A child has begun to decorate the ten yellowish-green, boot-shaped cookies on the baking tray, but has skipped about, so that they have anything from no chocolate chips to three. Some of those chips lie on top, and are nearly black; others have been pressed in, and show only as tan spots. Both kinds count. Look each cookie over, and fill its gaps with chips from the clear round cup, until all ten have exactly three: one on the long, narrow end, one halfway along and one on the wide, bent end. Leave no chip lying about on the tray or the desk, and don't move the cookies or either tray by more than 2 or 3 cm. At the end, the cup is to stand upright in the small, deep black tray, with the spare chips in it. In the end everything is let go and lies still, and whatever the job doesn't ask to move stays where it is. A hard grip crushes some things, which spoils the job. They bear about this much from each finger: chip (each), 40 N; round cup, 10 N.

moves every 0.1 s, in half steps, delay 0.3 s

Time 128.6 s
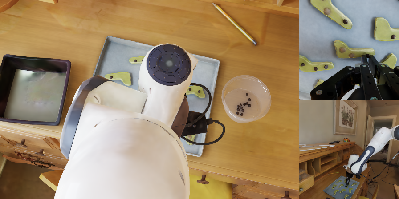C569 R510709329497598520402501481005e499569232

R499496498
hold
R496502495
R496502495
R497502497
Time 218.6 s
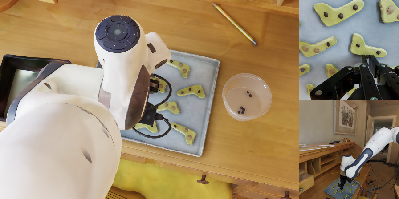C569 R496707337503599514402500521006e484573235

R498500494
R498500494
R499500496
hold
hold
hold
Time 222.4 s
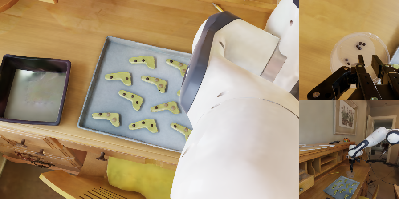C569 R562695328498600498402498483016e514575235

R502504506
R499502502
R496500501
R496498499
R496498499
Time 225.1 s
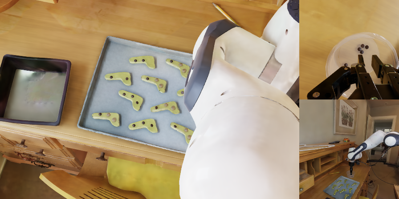C569 R561706328496600497402496481016e515581238

R506510515
R506508513
R506508513
R506508513
R505510509
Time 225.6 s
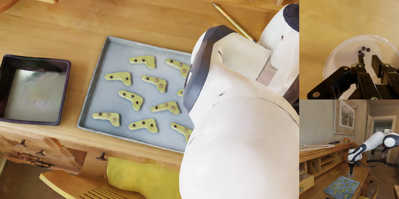C569 R561708328496600497402496482016e516582239

R504508507
R503506503
R503502503
hold
R501498502
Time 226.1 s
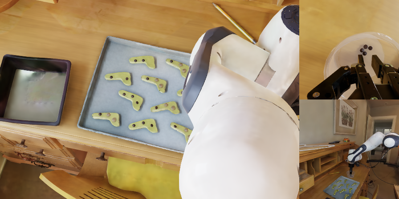C569 R562709329497600499402497482016e516583239

R501498502
hold
hold
hold
hold
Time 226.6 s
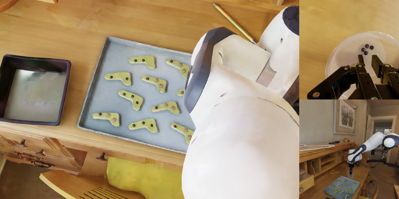C569 R562709330497600500402497482016e516583240

R499502498
R499506498
R499508498
R500508500
R500508500
R501508502
R501504498
R501502496
R501500496
hold
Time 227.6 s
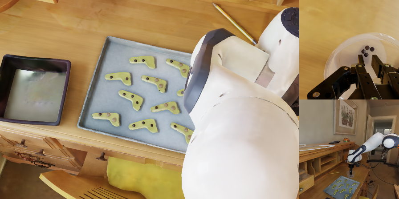C569 R562711330497600499402497482016e516584240

R499502498
R499504498
R499504498
R499504498
hold
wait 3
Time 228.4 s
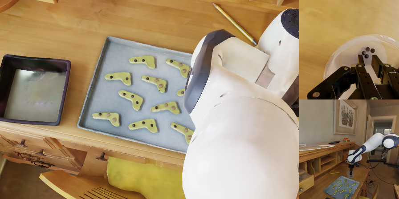C569 R562711329497600499402497482016e516584240

hold
R499500496
R499500496
R498500494
R500500492
R500500492500498500483
R500500492500498500483
R498500492498498501486
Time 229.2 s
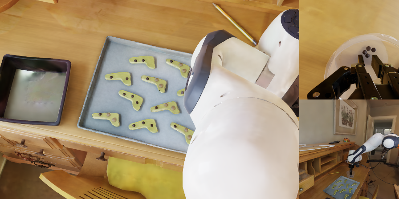C569 R562711330497600499402497482016e517584240

R493500491498498501494
R493500491498498501494
R493500491498498501494
R496500493
R496500493
R496500495
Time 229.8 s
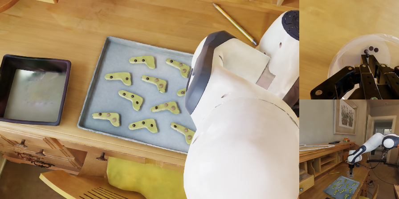C569 R563711329497600500402497482006e517584240

R497500497
hold
hold
R501482502
R501464502
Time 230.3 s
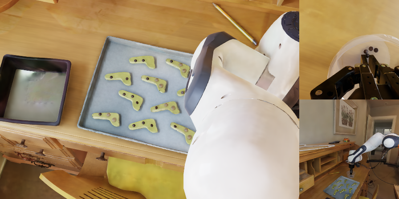C569 R562711329497600500402497481006e516583239

R499426502
R499390504
R474380512
R449388517
R403424526
R366460534498500492494
R344488543498500492494
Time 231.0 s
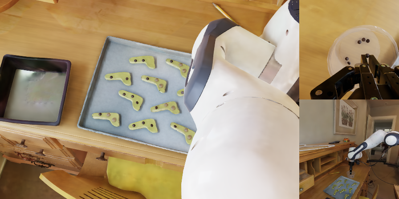C569 R558698331495600501402495480006e513578237

R337502547497498490494
R341506554500498492494
R346506559502500491494
R352510565504500491494
R354516571504500491494
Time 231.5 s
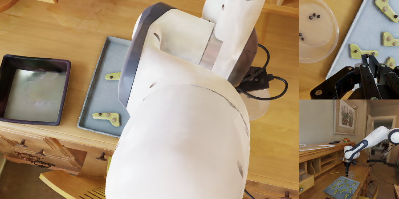C569 R527695337495600498403495476006e503574236

R358524578505500490494
R363530581505500490494
R400542572504502493494
R433552565504504493494
R476550555504506493494
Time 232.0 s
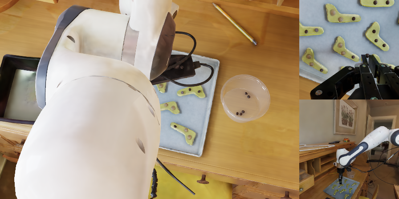C569 R495698343497600498404496472006e492578239

R501544548505506495494
R513526544505506495494
R512510540505506495494
R512498540505506496494
R511494538505506496494
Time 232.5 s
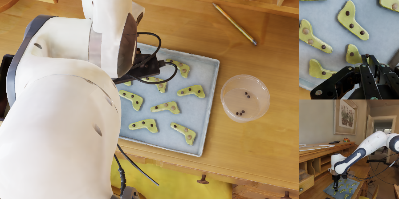C569 R485708346498600497404497471006e487585243

R512494536505506496494
R511494532505506496494
R511496530505504495494
R507496523
R502496516
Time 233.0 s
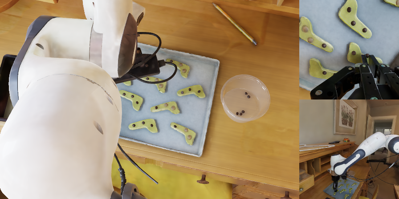C569 R486708348499600498404498473006e487587244

R500496508
R501496502
hold
R501498496
R501498496
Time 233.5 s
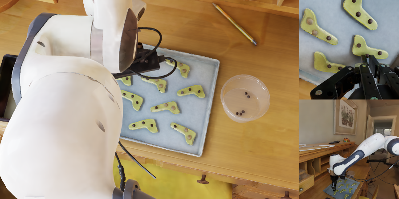C569 R487708352500600500404500474006e487589245

R501498496
R501498496
R498498494
R498498494
R498498494
R498498494
R499498496
R499498496
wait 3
R499502498
R498508501
R498510501
R498512501
R498512501
R498512501
R499512502501500502514
R499510502501500502505
R499494502501500502505
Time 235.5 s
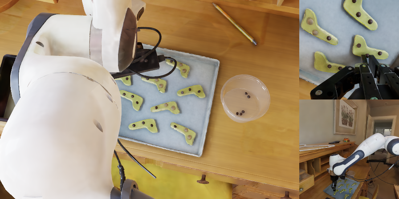C569 R487708351501600500404501473006e486589245

R499474504
R522454498
R547438491501504502500
R594434473501510502505
R630438454499514502505
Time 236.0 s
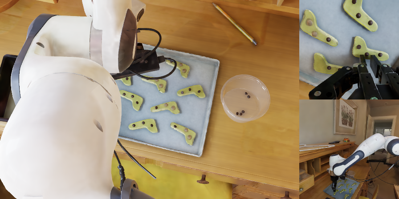C569 R487708351501600500404501474011e487588244

R655448439499518502500
R664456432499520502500
R659462431501520504500
R652464434501520504500
R649466439504520505500
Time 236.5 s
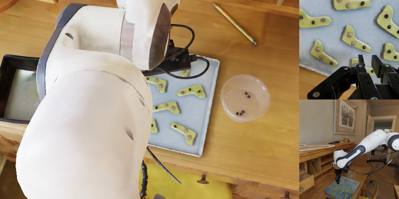C569 R511699347504600499401504484016e493581241

R648466443505520505500
R649470445505520505500
R649472447505520503500
R632482454505512505500
R612492462505506505500
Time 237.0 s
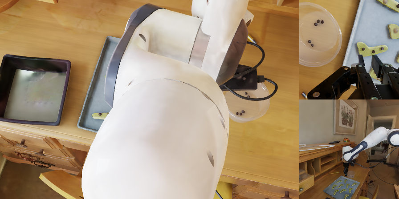C569 R543694336505600498400505499016e503576237

R568508476505500505500
R534522488505498505500
R506520500505498505500
R496516507505496503500
R495510512505496503500
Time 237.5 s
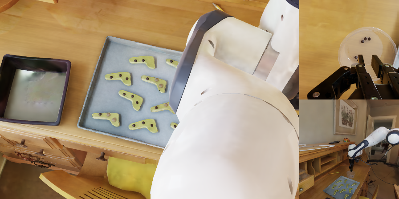C569 R565693328505600497400505507016e510575235

R495504512505496503500
R496502514505496503500
R496502514505496503500
R495502512505498503500
R498502509
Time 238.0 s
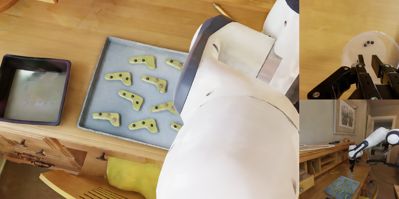C569 R565695327504600497400504506016e511575236

R499502504
hold
hold
hold
hold
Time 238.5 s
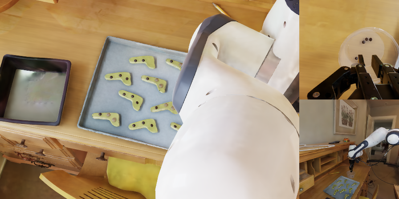C569 R564695329503600499400503505016e511575236

hold
hold
hold
hold
R498512501
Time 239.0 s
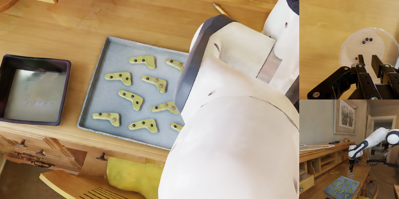C569 R564696329503600499400503506016e512576236

R498522499
R497546497
R496566493
R496568493
R498564492
R499546496
R501532498
R502516499
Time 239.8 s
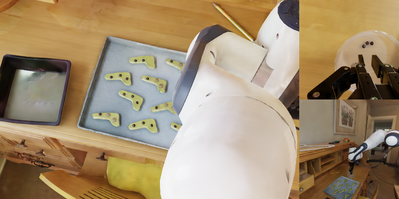C569 R563706328503600499400503506016e512579238

R500506500
hold
hold
hold
R500502500
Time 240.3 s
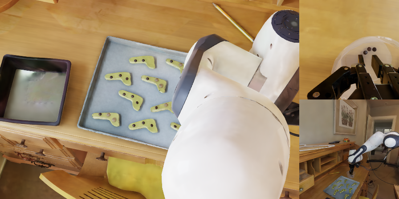C569 R563709328503600499400503506016e512582240

R500506500
R500508500
R502510499
R502512499
R502512499
R501508498
R501506496
R500502494
R500502492
R500502492
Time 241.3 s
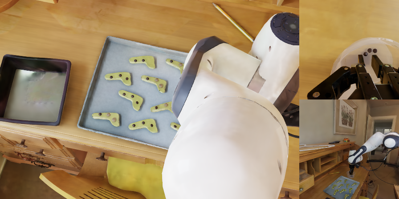C569 R563711327503600499400503506016e512582240

R498502492
R498504492
R498506492
R498506494
R498504494
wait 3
R499500498500498500484
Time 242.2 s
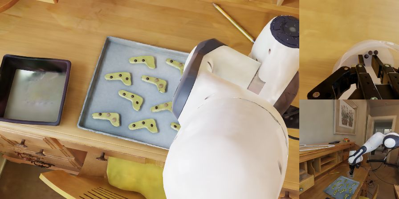C569 R563711327503600499400503506016e513582240

R499500498500498500484
R499500498500500500487
R499500496500500500493
R499500496500500500493
R499500496500500500493
hold
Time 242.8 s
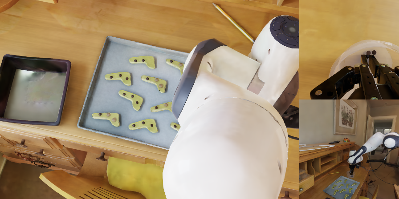C569 R563711327503600500400503505006e513582240

hold
hold
hold
hold
hold
R499480498
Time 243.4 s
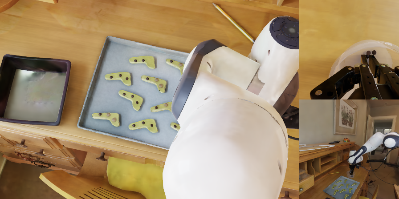C569 R563711327503600500400503505006e512581239

R499462498
R500422500
R501384502
R475376515498502501493
R453386524498506499493
R410428549498530499493
R378466568498554499493
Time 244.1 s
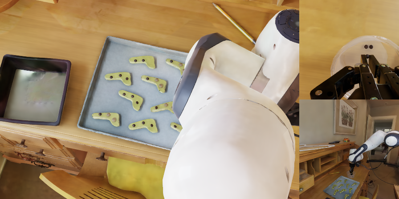C569 R562699328501600502400501505006e510577237

R358498586498574499493
R353514598500584500493
R356522608502590499493
R362526612502592499493
R368532613501588498493
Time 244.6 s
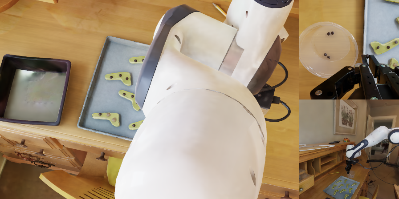C569 R540693338499600503406498534006e503575236

R370538614503582497493
R400548595501558496493
R426556577500536494493
R464554554498518494493
R489546541498510494493
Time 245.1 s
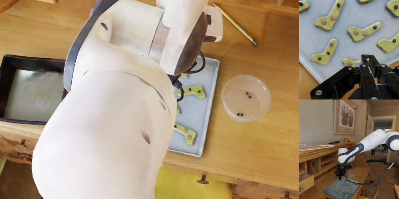C569 R511701354498600506435494576006e492585243

R501526531498508494493
R500510529499506496493
R497498526501504496493
R496494524
R496494522
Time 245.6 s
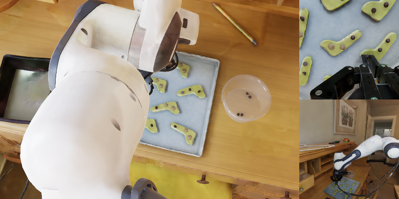C569 R509708357500600506439495579006e489593247

R495494520
R495494518
R494494516
R493494512
R496496507
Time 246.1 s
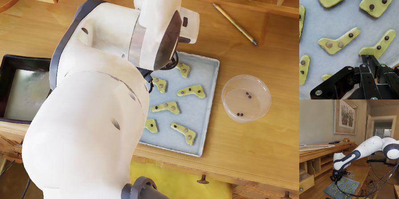C569 R509708359500600506440496580006e489594247

hold
hold
R503500497
hold
hold
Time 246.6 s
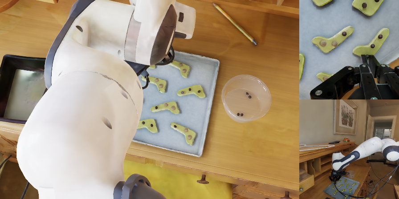C569 R508708361502600506440496580006e488596248

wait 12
R498496499
R498502499
R498506499
R498508499
R496510501
R497508503
R499506504
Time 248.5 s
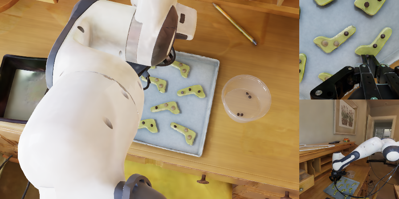C569 R509708360502600505440497580006e488596248

R499504504502500501514
R500504506502500499506
R500488506502500499506
R500472506
R516442498500492500500
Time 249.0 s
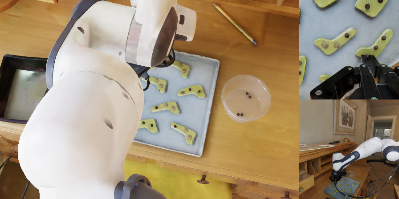C569 R508709360501600505441497580013e488596248

R532414487500486500500
R571412459496468501540
R608418434494454500540
R635442411491442498540
R644462400491438498540
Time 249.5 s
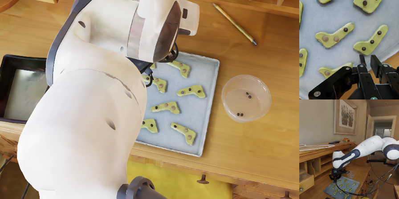C569 R511701361500600507436495577015e491592246

R641478397491434498533
R633486399491432498524
R630488402493434498516
R629490405495436495508
R614496417497452497500
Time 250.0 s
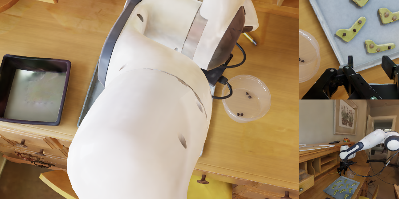C569 R542694344499600502411498545061e502581241

R600504430497468497500
R566514454499482496500
R538524474501488496500
R514520492501492496500
R504512499501494496500
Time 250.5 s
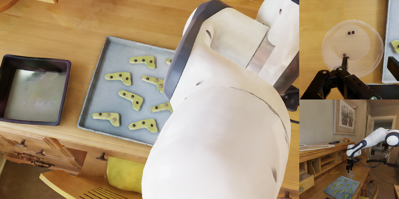C569 R561695331498600499403498524065e510577237

R505506505501496496500
R510502505502498493500
R512502505502498493500
R513502502500498494500
R509502502
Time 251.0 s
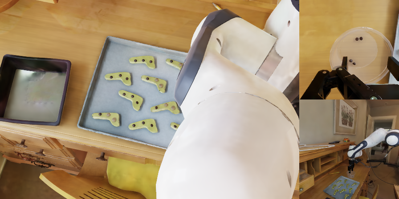C569 R561697329497600499403498522065e511577237

R506500500
R504500501
R502502501
hold
hold
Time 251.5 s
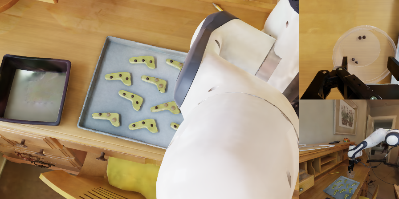C569 R563697330500600500402500521065e511577237

R502508501
R504512501
R504516501
R505518503
R503520503
R503516503
R501518504
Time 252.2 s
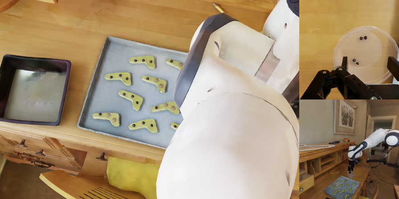C569 R563699329500600499402501521065e511578238

R502518506
R502516506
R502516506
R502518506
R500516508
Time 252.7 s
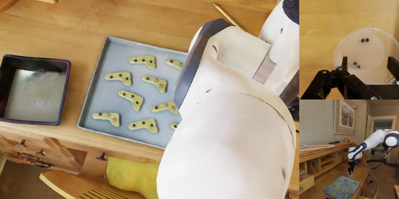C569 R563702329501600499402501520065e511579238

R500516508
R500518508
R500516508
R500514508
R501510510
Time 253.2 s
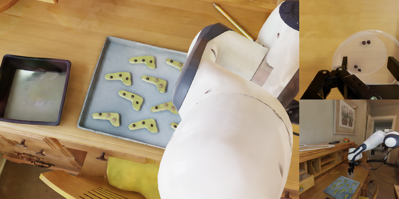C569 R563705329501600499402502520065e512581239

R500500500500500500500
R500500500
hold
hold
R501502502500500500506
